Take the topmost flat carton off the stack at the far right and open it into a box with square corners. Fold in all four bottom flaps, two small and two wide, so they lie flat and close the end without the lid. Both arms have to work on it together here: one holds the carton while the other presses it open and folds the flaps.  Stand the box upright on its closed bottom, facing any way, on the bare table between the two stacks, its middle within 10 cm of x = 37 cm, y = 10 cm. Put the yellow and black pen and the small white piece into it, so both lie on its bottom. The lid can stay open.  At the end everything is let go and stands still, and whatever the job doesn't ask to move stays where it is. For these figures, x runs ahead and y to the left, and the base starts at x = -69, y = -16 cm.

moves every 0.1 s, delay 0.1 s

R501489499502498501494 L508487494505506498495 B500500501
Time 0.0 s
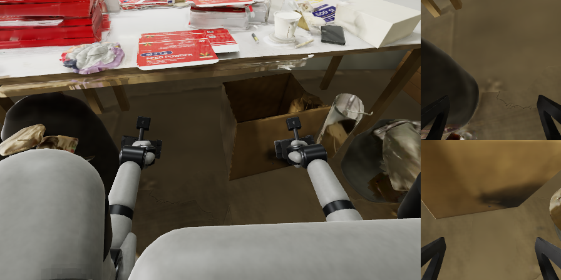C546 R577655392513565575597478503090e570604273 L433652389483563576597523503089e448603268

R501481496503496503494 L513472488511512498494
R503473497504494503490 L516468483513515497490
R506477494503495503493 L516474480512515497494
R503480492502495503490 L515472481512514497491
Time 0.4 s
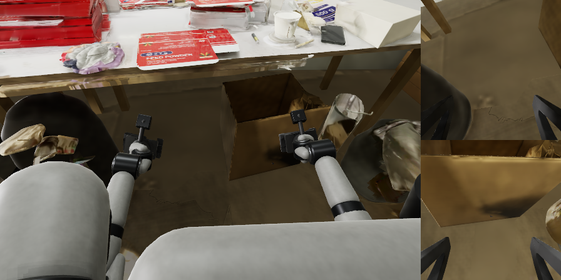C546 R578643393506559580598481507076e573604271 L441640384501549587598518488077e444605258

R502479493502494503494 L517470482513514497494
R502477494503494503491 L518469482513515497491
R504477494503495503494 L518470482512515497494
R502478494502494504490 L518470482512515497491
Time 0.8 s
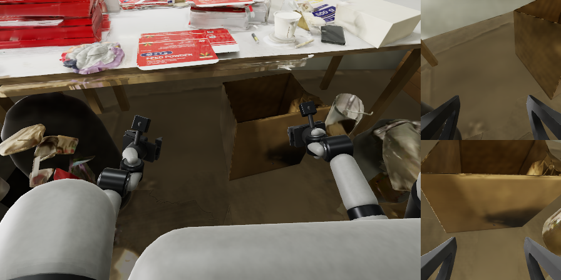C546 R579632392498555584598484513064e578603267 L449627378521531593594518472065e440605246

R501478494502494504494 L519469482513515497494
R502477494503495503491 L518470482513515497490
R500477495503494503494 L519470482513515497494
R501478494503494503490 L519469482513514497491
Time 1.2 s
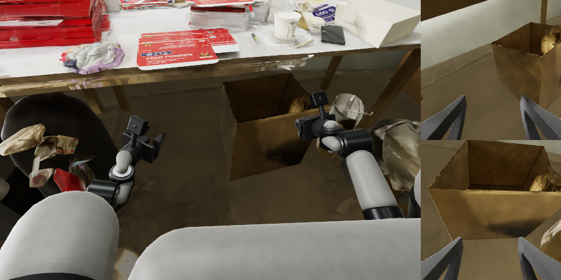C546 R580621391489550586597488520052e582602265 L456614371541512590588520457052e438604239

R502477494503494503494 L519468482513515497494
R501477495503494503490 L518467484511515497490
R500476495503494503494 L517467485510515497494
R500471494503493504492 L518464487508515495492
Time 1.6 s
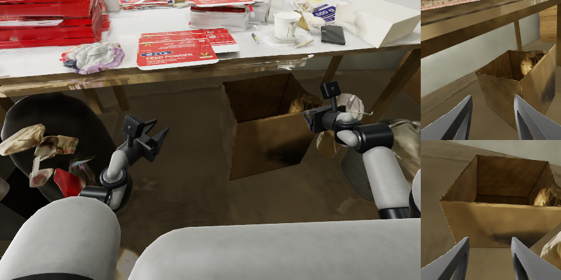C546 R581611391481545588596490526040e585600264 L463603365557497582580523445041e437603236

R500467494502492505495 L516465488506515494496
R502460493502491505500 L515462491503515494500
R502454492502489505500 L513460493500515494500
R503445493503488505500 L513459496497515494500
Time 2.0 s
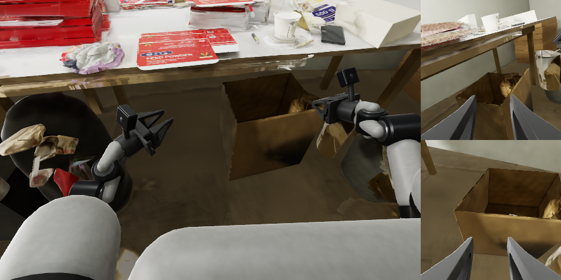C546 R583595388467539586593497537034e589597264 L470587360573484566568518429034e433601238

R502443493503488506500 L512460497494515494500
R502444492503489506500 L512460498492515494500e478484520
R503446492503489505500 L512460498492514494500e478482521
R503452493502489503500 L511463499490511496500
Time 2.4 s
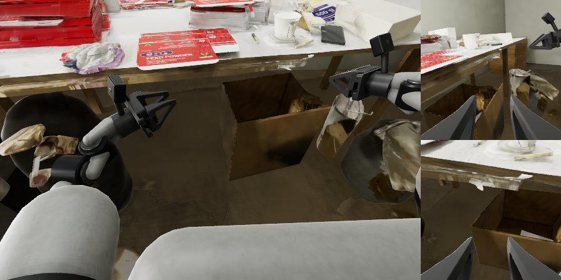C546 R585571385451531581586502552034e595590268 L474572360583482553554501416034e427596245

R504458494502491502500 L510464499489509498500
R503464494502493499500 L510465500487507499500
R502469494503493497500 L509466502486505500500
R502475495503494495500 L509468502485502502500
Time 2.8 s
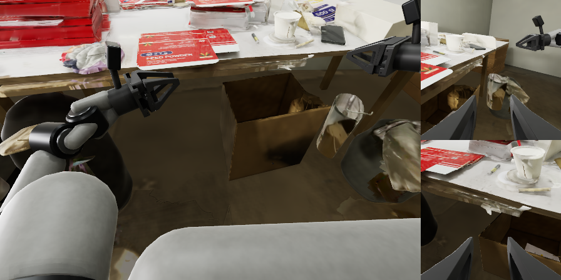C546 R586556383442528577580499560034e600583272 L478559359588488546543481412034e421589253

R502479496504496494500 L508469502484500504500
R501480496504496492500 L508470502484499505500
R501482496504496491500 L507470502484498505500
R502481496505496491500 L507470502483498505500
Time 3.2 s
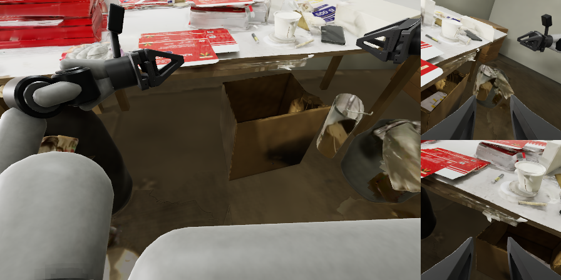C546 R587549382441529575576490564034e603579272 L481550360588501548545463418034e417582262

R503482496505497491500 L506471503482498505500
R503483496504497491500 L506471503483499506500
R503483496504497491500 L506471503483498506500
R503482496505497491500 L505470503483498506500
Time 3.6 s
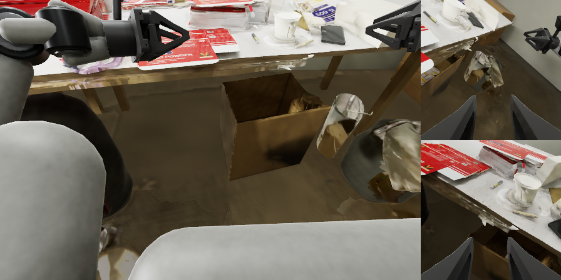C546 R587541381440530575571477566034e606575272 L485540360587518546547444432034e413567274

R503483497504497491500 L504470503483498506500e481415505
R503483497504497491500 L503469504483496507500e484354475
R504481496505497491500 L500468504484496508500
R503479496504497491500 L495460504486497508500e547337465
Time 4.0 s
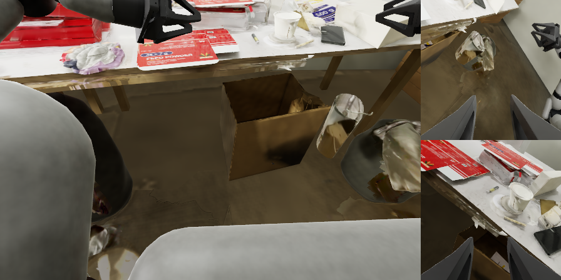C546 R588532379441530575564461566034e608570272 L490535360586536536550428452034e410531275

R502489498501498495500 L493461504490494506500e548369469
R502489498501498495500 L493460502490500508500e555380481
R501490498501499496500 L489466501494498509500e539405484
R501494498 L488469501499496508500e521432486
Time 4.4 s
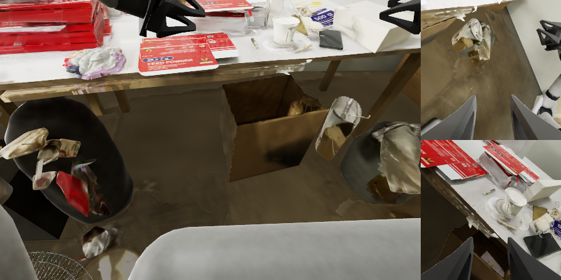C547 R595531378441532574559454567034e615568269 L495532360584544531553424464034e423504270

R499497499 L497472500502497504500
R499497499 L502483499499496500500
R500488498502498496500 L498485501493501502500e505469510
R500488498502499496500 L497485502493501502500
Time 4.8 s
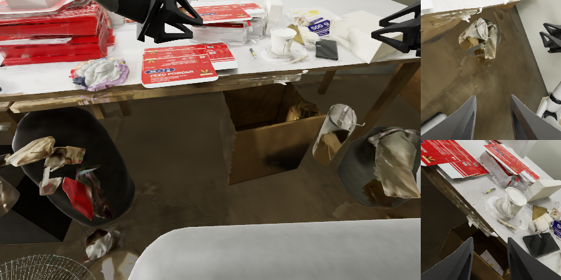C547 R596543376440532573557453567034e615576265 L496541358582549530557424468034e429502267

R499494499 L500478504499498501500
L505485498500498500500e488483501
L500491499497495501500e486487502
R499492498501498497500 L494488503493500502500
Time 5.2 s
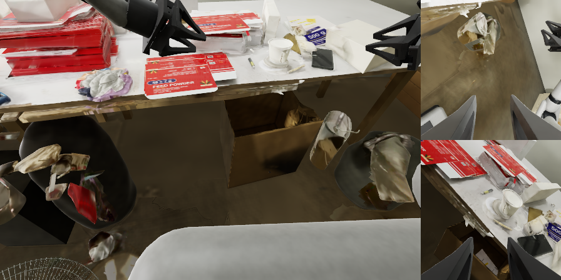C547 R592545377442533574557451566034e608574263 L494540360582549529557424468034e423498272

R499492498501498497500 L495485502494500502500
R500496499 L499484503498498501500e500471504
R500503500 L502488499498497501500e496475501
R502504500 L499491500497495501500
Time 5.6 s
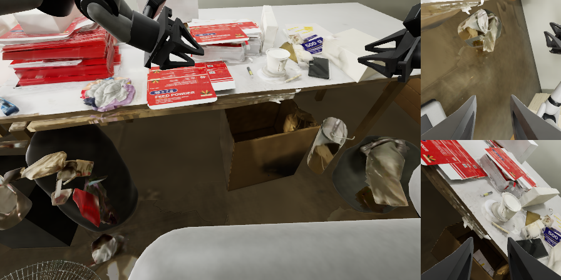C547 R595551378441533573553448567034e611575262 L496547362581552527558423474034e425502276

R503495498501500498500 L499486501495500501500
R502495498 L497483502495500502500
R501498499 L498485504496496502500
R501497498501499498500 L502483501496500501500
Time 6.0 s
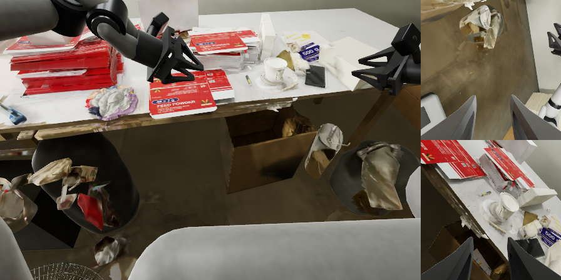C547 R592565376441534573552446566034e607583257 L493560360580554526559422480034e422511276

R501497498 L501487500495500501500
R501498499 L499487502497498502500
R499503499 L499488502497496502500
R501504498 L499492500498497502500
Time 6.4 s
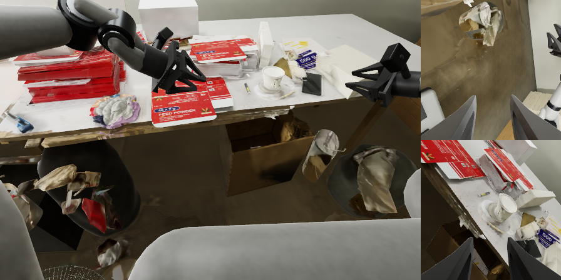C547 R595575374441534574550444566034e608588253 L496570358579556523560422484034e424518277

R500502498 L499493500
R499503498 L498493501
R500505498 L497496502
R500504499 L497497501
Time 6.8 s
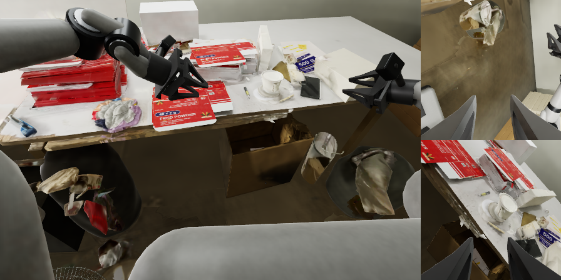C547 R594580375441534573550444566034e606589253 L496573358579557523561422486034e423520279

L497496501
L499495501
L500496501
R500498500 L500496500
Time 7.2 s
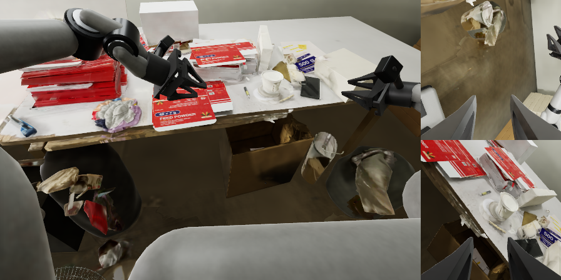C547 R594580375441534573550444566034e606589253 L495573359578557524561422486034e422520278

R500497500 L500496500
R500497500 L500496500
R500497500 L500496500
R500497500 L500497500
R500497500 L500497500
R500497500 L501497500
R500497500 L500497500
R500497500 L500497499
R500497500 L501496500
R500497500 L500496500
R500497500 L500497500
R500497500 L500496500
R500497500 L500496500
R500497500 L500497500
R500496500 L500497500
R500497500 L500496500
R500497500 L500497500 B505502501
R500497500 L500497500 B510503501
R500497500 L500497500 B514505501
R500497500 L501497500 B517506501
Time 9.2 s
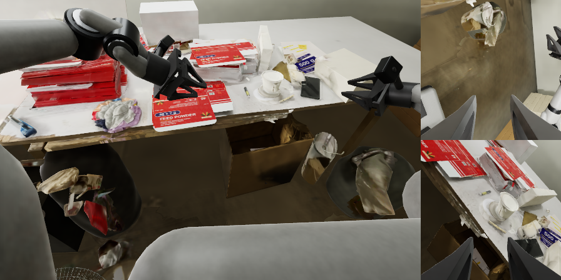C547 R594582375441534573550444566034e606591253 L496574359578557524561422486034e423522278

R500497500 L501497500 B518507501
R499497500 L500497500 B518507501
R500496500 L500497499 B518507502
R500496500 L500497500 B519507501
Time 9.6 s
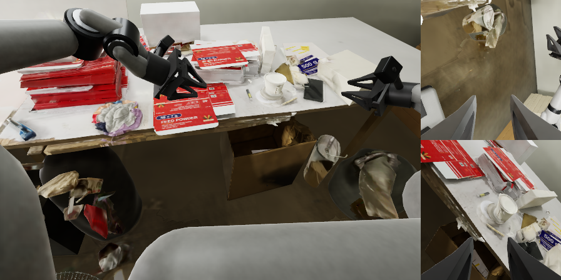C547 R590581373442534574551444566034e601590251 L492574358579557523561422485034e418521278

R500496500 L500497500 B519507501
R500496500 L500497500 B519508501
R500496500 L500497500 B518508501
R500496500 L500497500 B518508502
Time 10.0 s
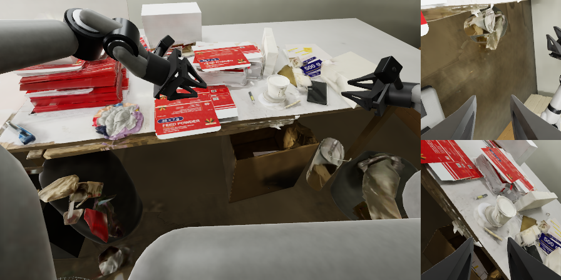C546 R593578376441534573550444566034e606587254 L495571359578557524561422486034e422518279

R500496500 L500497500 B518507502
R500496500 L500496500 B518507501
R500497500 L500496500 B519507501
R500497500 L500496500 B519507501
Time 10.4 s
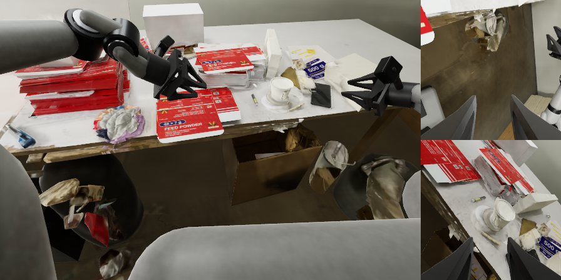C547 R592580375441534574550444566034e603588253 L493572359578557524561422486034e420520279

R500497500 L500496500 B519507501
R500497500 L500496500 B518507501
R500497500 L500496500 B518507501
R499497500 L500496500 B518507501
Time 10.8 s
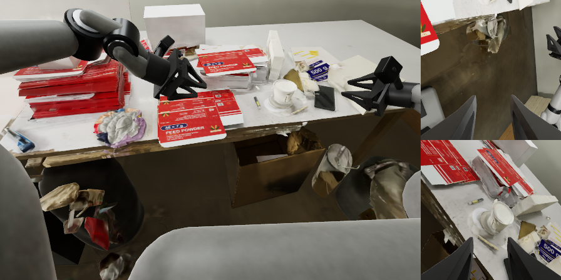C547 R592582375441534573550444566034e604590253 L494574359578557524561422486034e421521279

R500497500 L500497500 B518507502
R500497500 L500497500 B518508501
R500497500 L500497500 B518508501
R500497500 L500497500 B518508501
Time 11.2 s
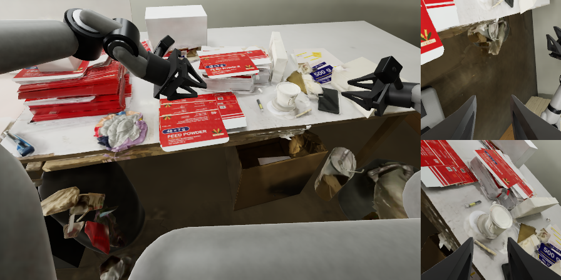C547 R592580378440534573549444567034e606589256 L494573360578557525561422487034e422520279

R500497500 L500497500 B519507501
R500497500 L500497500 B519507502
R500497500 L500497500 B519507501
R500497500 L501497499 B519507501
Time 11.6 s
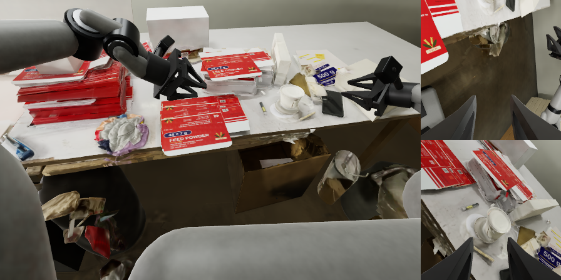C547 R594579376441534573550444566034e605588254 L495572360578557524561422486034e422519279

R500497500 L500497500 B518507501
R500497500 L500497500 B518507501
R500497500 L500497500 B518507502
R500497500 L500497500 B518507502
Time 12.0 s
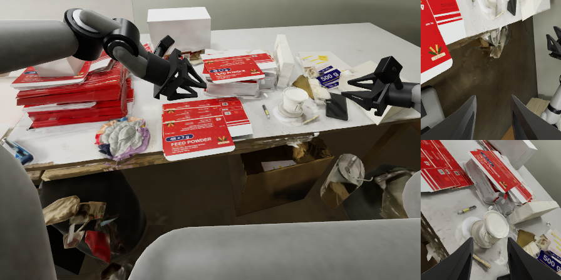C547 R590580374441534574551444566034e602589252 L492573358578557524561422486034e418520278

R500497500 L500497500 B518507501
R500497500 L500497500 B518508501
R500497500 L500497500 B518508501
R500496500 L500497500 B519508501
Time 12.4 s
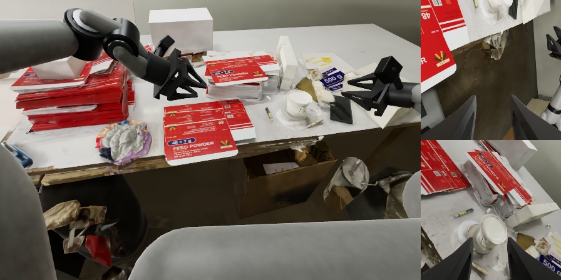C547 R592579373442534574552444565034e601588251 L493572359579557522561422485034e418519280

R500497500 L500497500 B519507501
R500497500 L500497500 B519507501
R500497500 L500497500 B519507501
R500497500 L500496500 B518507501
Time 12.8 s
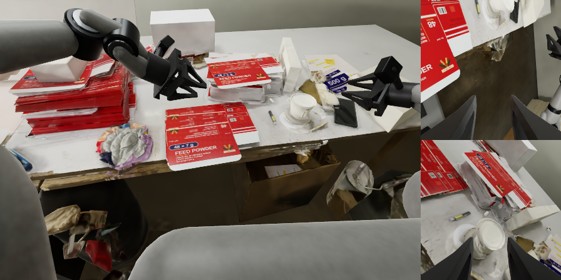C547 R595576375441534573550444566034e606584253 L496568358578557524561422486034e423516278

R500497500 L500497500 B518507502
R500497500 L500497500 B518507502
R500497500 L500496500 B518507501
R500497500 L500497500 B518507501
